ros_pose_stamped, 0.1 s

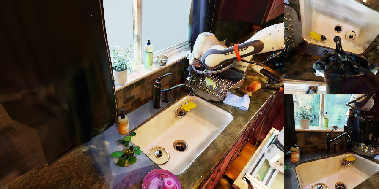R 576 158 250, 14 7 -99, -29 96 2, 22. Camera 35 1016 880, 61 -53 -58, -66 -76 0
pose: {position: {x: 0.5764, y: 0.1576, z: 0.2497}, orientation: {x: -0.144, y: 0.987, z: 0.023, w: 0.073}}
gripper: {position: 0.0224}

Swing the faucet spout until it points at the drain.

pose: {position: {x: 0.5691, y: 0.1887, z: 0.2497}, orientation: {x: -0.084, y: 0.993, z: 0.005, w: 0.086}}
gripper: {position: 0.0000}
